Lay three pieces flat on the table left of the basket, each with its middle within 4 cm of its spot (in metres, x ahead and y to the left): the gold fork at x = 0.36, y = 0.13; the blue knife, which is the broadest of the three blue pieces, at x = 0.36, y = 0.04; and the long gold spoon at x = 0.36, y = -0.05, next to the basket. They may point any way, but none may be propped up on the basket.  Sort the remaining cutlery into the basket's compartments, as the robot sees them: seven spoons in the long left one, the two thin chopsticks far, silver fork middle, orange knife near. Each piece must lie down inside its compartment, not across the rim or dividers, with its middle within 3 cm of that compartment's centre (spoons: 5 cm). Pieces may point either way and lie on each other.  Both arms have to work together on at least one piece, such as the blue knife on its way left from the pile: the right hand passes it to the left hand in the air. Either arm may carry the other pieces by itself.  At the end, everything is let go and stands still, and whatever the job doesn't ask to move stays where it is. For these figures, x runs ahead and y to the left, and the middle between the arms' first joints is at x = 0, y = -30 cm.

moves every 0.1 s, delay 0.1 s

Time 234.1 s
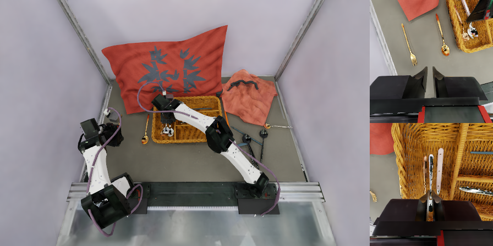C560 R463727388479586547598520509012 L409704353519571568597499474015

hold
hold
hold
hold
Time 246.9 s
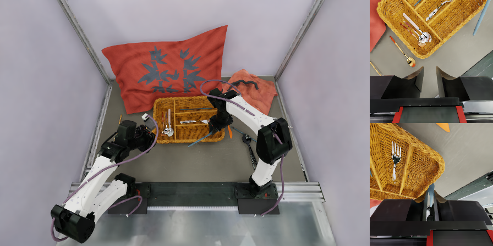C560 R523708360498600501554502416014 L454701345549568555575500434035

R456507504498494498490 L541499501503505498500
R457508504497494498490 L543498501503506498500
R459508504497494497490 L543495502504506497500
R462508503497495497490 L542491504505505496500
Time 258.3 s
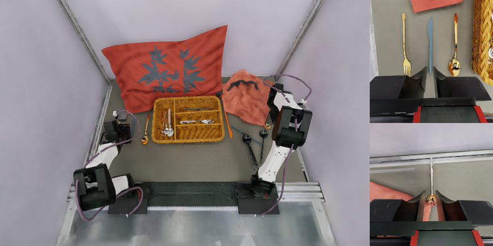C560 R621725381561579495493499400028 L410724365499571570600500501018

R497518496 L500468491498504500500
R497516496 L500471486498507500500
R497514494 L500475487498507500500
R497515493 L501474486500511501500
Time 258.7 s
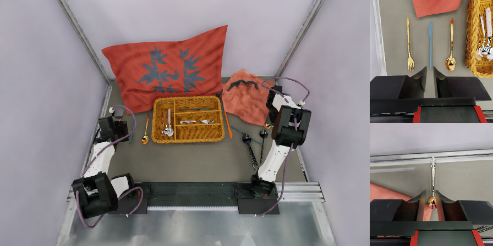C560 R621728382562579496494500400028 L409714363501572569600499500018

R496515493 L502478484500513502500
R496515493 L501480483500514502500
R496514492 L503482487501513502500
R496512492 L504484489501513502500
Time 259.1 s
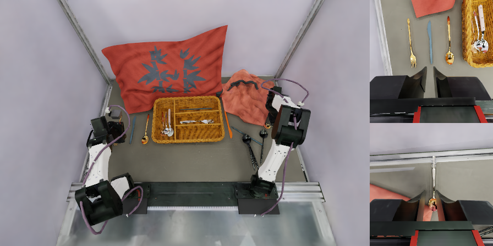C560 R621730382562578497494500400028 L409710359506572569600498493018

R496510492 L504487490501513502500
R496510492 L503487490502512502500
R496510492 L502486492503511502500
R496511491498500502500 L503486493503511502500
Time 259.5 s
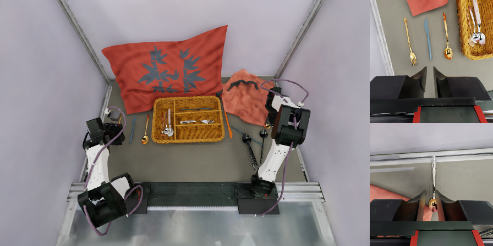C560 R621731382562578497494501400028 L409709356511573567599498486018

R496510492 L503485493503511502500
R497506496 L503486494503510502500
R498503499 L503488496503508502500
R498502500 L504490499503507502500
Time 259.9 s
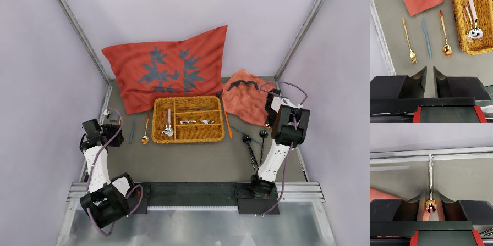C560 R621733380562579495494499400028 L408707353515573567598498480018

R498502499 L504491501502506501500
R498502499 L503491501502505501500
R498502499 L502491502502504502500
R498501500 L501492502502503501500
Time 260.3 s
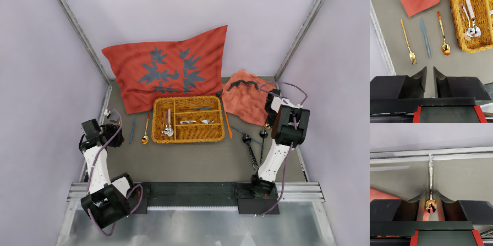C560 R621733380561579495494499400028 L409705353517572567597499476018

R499501500 L501496501
L501498500
hold
hold
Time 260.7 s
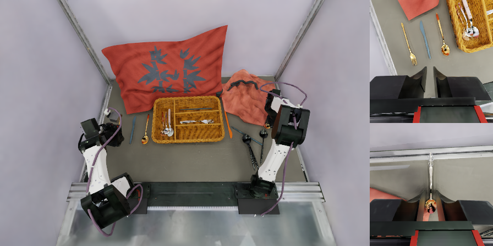C560 R620733380561579495494499400028 L409705353518571567597499474018

hold
hold
R500500500500500500472
R500500500500500500472
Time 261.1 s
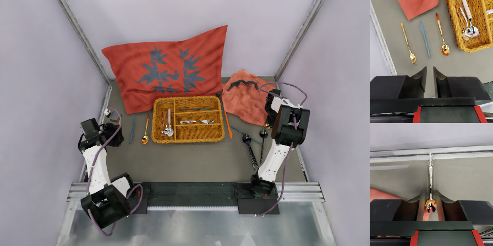C560 R620733380561579495494499400017 L409705353518572567597499474018

R500500500500500500483
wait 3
R495490500
R490481500
R488466500
R487451501
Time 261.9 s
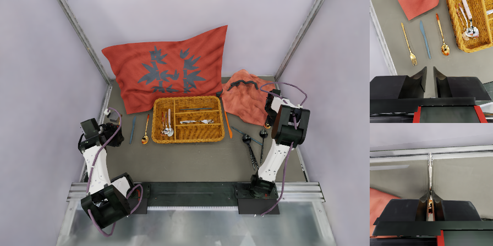C560 R620733378560580493494496400005 L409705353518571568597499474018

R490431505
R492415508505500498496
R494430504505500498496
R494453499
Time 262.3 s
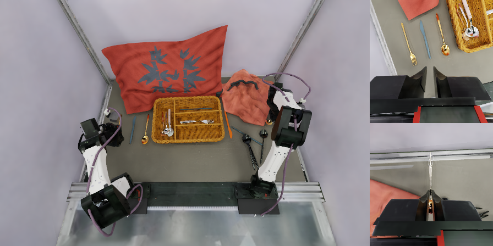C560 R619719381560580494494497400005 L409705353518571568597499474018

R493476494
R493486496
R494486500
R495486502
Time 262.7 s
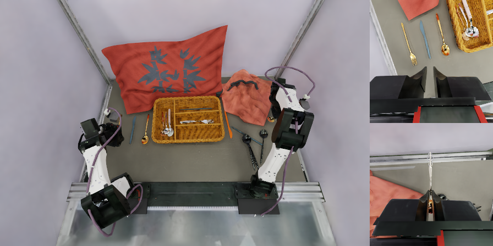C560 R618714379560580493494496400005 L409705353518571568597499474018

R496486504503500499496
R498486504503500499496
R501487504503501498496
R501492502
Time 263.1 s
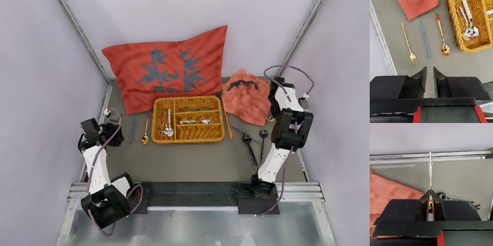C560 R617711380560580494494497400005 L409705353518571568597499474018

R501497500
hold
R502502500
R502501500
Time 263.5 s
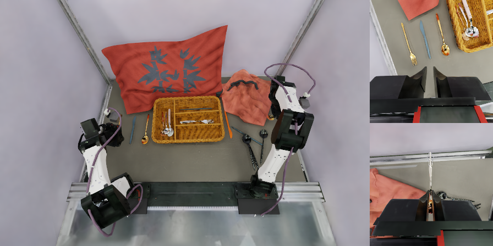C560 R617710380560580495493498400005 L409705353518571568597499474018

R502501500
R501502500
R501502500
R501502501
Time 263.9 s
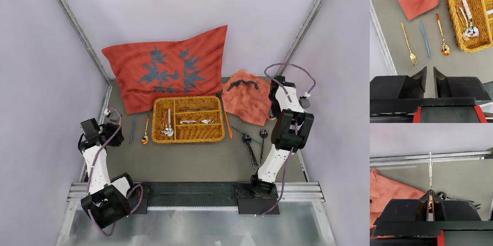C560 R617710380561579494493498400005 L409705353518571568597499474018

R500502501
R500502501
R485502501501495501496
R470503501501490501496
R457503501501486501496
R465501499501489501496
R467499499502489501496
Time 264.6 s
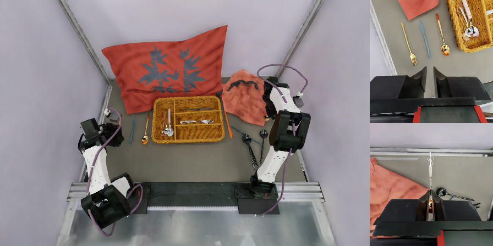C560 R607710381561579501504498400005 L409705353518571568597499475018

R467500499503489501496
R459503496502486501496
R466502498501489501496
R465502499502488501496
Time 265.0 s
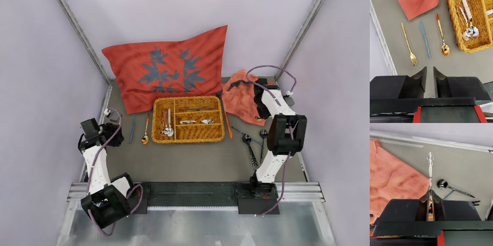C560 R596710381560579510516501401005 L409705353518571568597499475018

R466503499502489501496
R460504497501487501496
R468502497501489501496
R467502498501489501496
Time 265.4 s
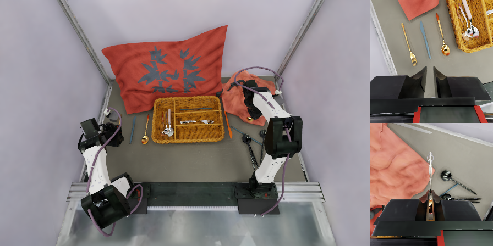C560 R586710382559579517527502404005 L409704353518571568597499475018

R467503497501489501496
R460503497501487502496
R468503496501489501496
R467503497501489502496
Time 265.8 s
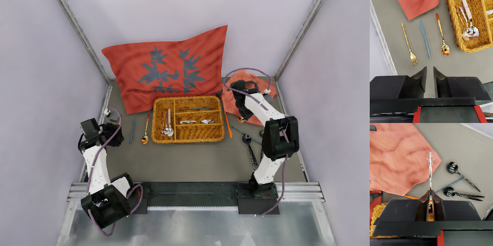C560 R575710383556579526538503408005 L409704353518571568597499475018

R467503496501489502496
R460503497501487502496
R468503497501489502496
R467504497501489502496
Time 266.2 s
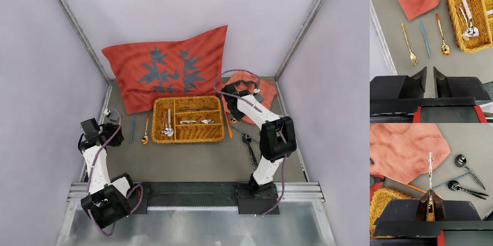C560 R564710383552579533549504413005 L409704353518571568597499475018

R467504498501489502496
R459505498500486502496
R466505498500488502496
R464505500500488502496
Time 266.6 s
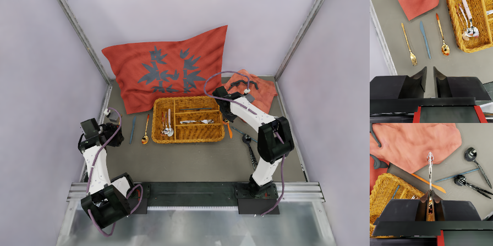C560 R553710382547578540558507419005 L409704353518571568597499475018

R464506503500487502496
R456506504499485502496
R463507504499487501496
R461508504499487502496
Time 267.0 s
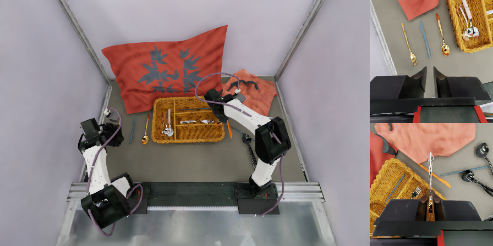C560 R543709382541578547567509426005 L409704353518571568597499475018

R461508503498486502496
R453508503499484502496
R460507503498486502496
R459509502498486502496
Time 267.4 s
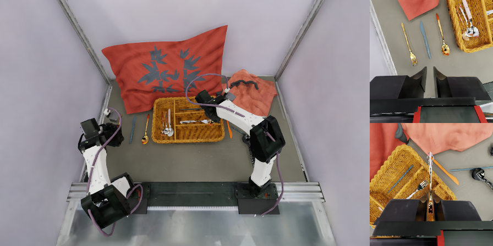C560 R532709383535577553575510435005 L409704353518571568597499475018

R459509502498486502496
R451508502498484503496
R459509501498486503496
R458508501497485503496
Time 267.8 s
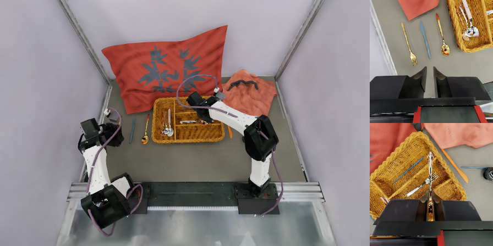C560 R519709383527577558583511446005 L409704353518571568597499475018

R458509502497485503496
R450508503498483503496
R458509500498485503496
R457510498497485502496
